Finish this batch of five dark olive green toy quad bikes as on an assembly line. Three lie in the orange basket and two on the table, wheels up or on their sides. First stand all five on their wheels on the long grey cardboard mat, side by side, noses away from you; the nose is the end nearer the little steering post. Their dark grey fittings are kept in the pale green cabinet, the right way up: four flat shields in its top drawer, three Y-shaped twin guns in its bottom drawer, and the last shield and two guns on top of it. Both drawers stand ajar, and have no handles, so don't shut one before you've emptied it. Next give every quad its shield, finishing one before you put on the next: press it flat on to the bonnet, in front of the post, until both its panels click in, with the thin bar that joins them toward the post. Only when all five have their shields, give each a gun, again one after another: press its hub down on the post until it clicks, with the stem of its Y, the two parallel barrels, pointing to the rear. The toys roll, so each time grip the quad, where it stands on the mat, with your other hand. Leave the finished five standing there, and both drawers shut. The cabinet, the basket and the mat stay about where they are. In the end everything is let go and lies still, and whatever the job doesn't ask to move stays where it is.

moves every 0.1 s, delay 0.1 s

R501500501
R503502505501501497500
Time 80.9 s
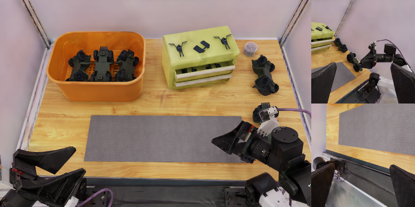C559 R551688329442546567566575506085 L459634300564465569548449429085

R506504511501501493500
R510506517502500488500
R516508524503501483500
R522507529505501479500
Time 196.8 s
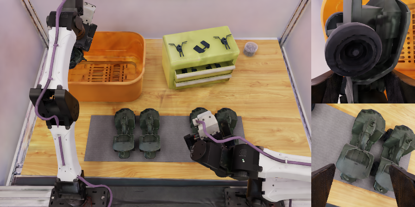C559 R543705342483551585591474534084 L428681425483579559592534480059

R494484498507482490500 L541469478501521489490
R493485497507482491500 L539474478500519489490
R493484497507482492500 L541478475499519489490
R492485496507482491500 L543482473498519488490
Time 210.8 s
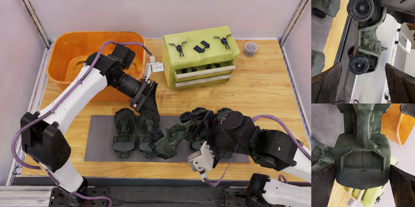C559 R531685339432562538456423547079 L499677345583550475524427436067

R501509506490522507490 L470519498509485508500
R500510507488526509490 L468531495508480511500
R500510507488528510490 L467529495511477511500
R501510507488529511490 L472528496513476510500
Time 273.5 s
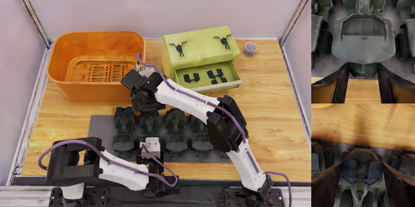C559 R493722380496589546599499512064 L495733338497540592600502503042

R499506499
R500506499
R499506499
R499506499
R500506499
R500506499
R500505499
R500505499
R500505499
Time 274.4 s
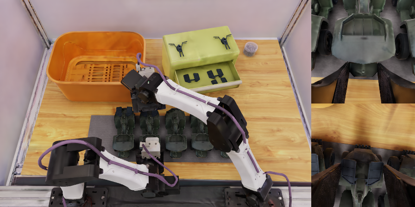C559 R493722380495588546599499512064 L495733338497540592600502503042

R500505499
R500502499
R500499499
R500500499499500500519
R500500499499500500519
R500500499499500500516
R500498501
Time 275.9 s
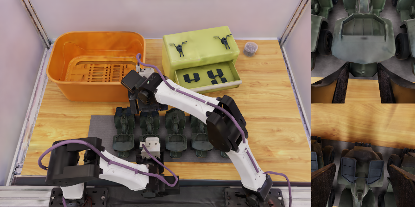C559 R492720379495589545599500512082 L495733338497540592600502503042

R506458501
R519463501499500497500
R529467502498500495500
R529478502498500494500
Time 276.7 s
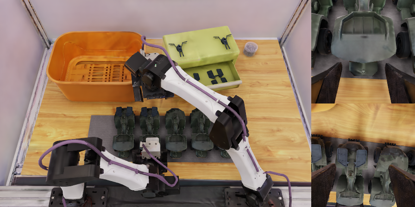C559 R501705383499590544599496511082 L495734338497541591600502503069

R550463512502496501500 L501497501
R549467511502495501500 L501497501
R549476512501494501500 L501494497
R547482515501494501500 L501490493
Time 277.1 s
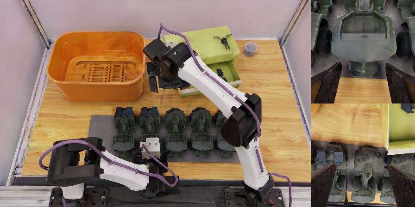C559 R514697387499590544599496510082 L495734338497541591600502503069

R545487517501494501500 L501487489
R543489519503493502500 L504483484
R541489520504493503500 L505481482
R541489520505493504500 L502481481
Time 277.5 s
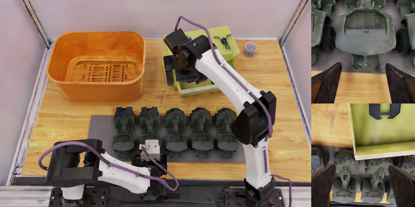C559 R531697393500591541599495512082 L495731334497541591600501502069

R527487516505493505500 L499486487
R526489517505493504500 L503487487501500500500
R527492517505493504500 L509487486501501500500
R534495519505493504500 L516485482
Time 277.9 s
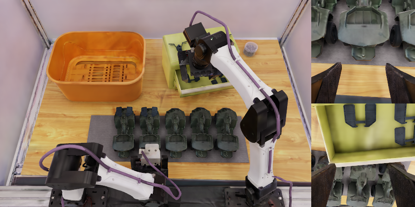C559 R540697398498591541599496514082 L496727330498540592600501502069

R527493515505494504500 L513488486
R530492518506495504500 L518492493500501501500
R528492518507493504500 L523496499
R530494518506493504500 L532497500
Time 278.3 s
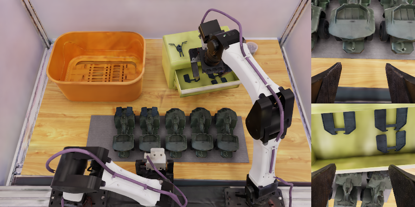C559 R550700403496591540599498514082 L502725326500539592600500500069

R526493515506494503500 L528498500
R522494514507495503500 L524500505
R514497511506494503500 L520501509
R510500509506494502500 L521502511
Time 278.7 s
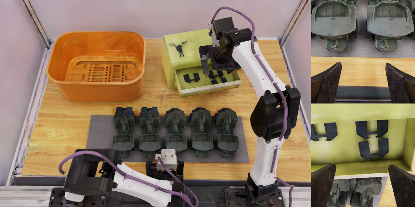C559 R559702407495591541599498515082 L509726326500540592600501500069

R509497509506495503500 L521501509
R510496509506496502500 L519500508
R510495508506496502500 L518499506
R508495507506496502500 L517498506
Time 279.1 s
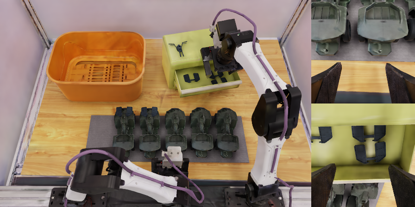C559 R561704408494591541599499517082 L512728329499540592600502500069

R507496506505496502500 L517498507500501500500
R507495506505497502500 L516498507
R507494507505497502500 L515497507
R505494506505497502500 L512497505
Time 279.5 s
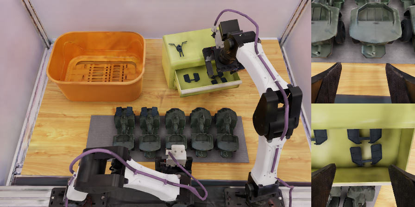C559 R563705409493591542598499518082 L515729330499541591600502500069

R503495504505497502500 L510497503
R502495504504497502500 L509496502
R502495503504497502500 L508496502
R502493503505497502500 L508496502
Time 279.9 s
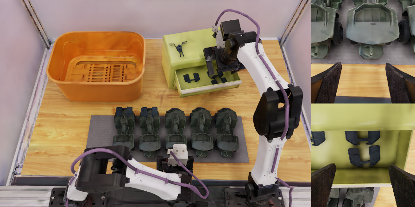C559 R563705409493591542598499518082 L516729330499541591600502500069

R502493503505498502500 L507496502
R502492503504498501500 L506496502
R500489503504499501500 L503497502
R499489503504499501500 L501498502
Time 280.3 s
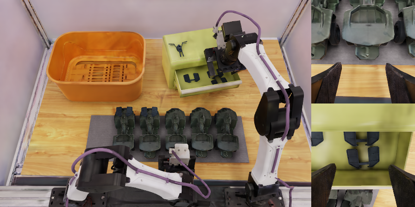C559 R564706409492590542598500520082 L517728330500541591600502499069

R499492502
R499495501
hold
R500503499
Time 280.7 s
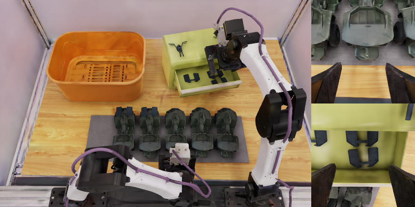C559 R564703410490588546598500521082 L518728331500541591600502499069

R500503499
R500503500
R500503499
R500503499
R500503500
R500503499
R500503499
R500503500
R501511500 L503503505
R501520500 L505506510
R501528500 L504506509
R501529501 L502506506
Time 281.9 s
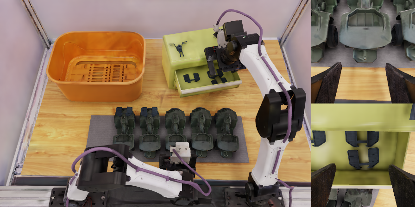C559 R564707409491589544598500521082 L519728333500541591600500500069

R500523505 L499506501
R500520507503500501500 L498506499
R500512507503500501500 L497506499
R500507505 L496506499
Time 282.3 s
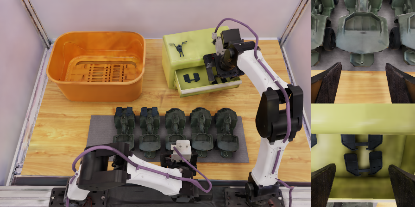C559 R564714409491590543598500521082 L520728333500540591600500500069

R500502505 L496505499
R500502503 L496504499
R501502502 L497506504
R501502501 L499509509
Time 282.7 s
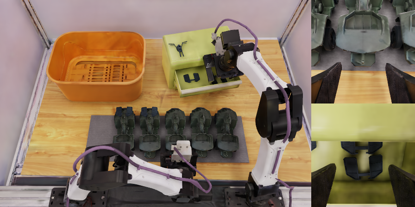C559 R564714410490589545598500521082 L519730334500540591600502499069

R501502500 L501507508
R500502500 L502507511
L502506510
L501507510
